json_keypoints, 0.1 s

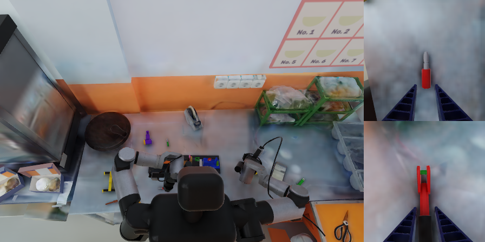R 391 -464 30, 58 -48 -66, -63 -77 0, 29. L 226 122 35, -13 31 -94, 98 -13 -17, 29. Camera -100 49 1320, 53 -3 -85, -5 -100 1
{"right": {"points": [321.4, -407.2, 109.5, 406.6, -445.5, 30.3, 375.6, -483.5, 30.5]}, "left": {"points": [240.6, 84.8, 148.2, 249.4, 118.7, 30.8, 201.7, 124.9, 39.2]}}

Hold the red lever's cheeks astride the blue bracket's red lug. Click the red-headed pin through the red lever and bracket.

{"right": {"points": [324.9, -408.7, 105.3, 410.2, -446.9, 26.3, 379.4, -484.8, 26.3]}, "left": {"points": [239.6, 86.0, 142.0, 248.3, 120.0, 24.7, 200.8, 126.2, 33.0]}}
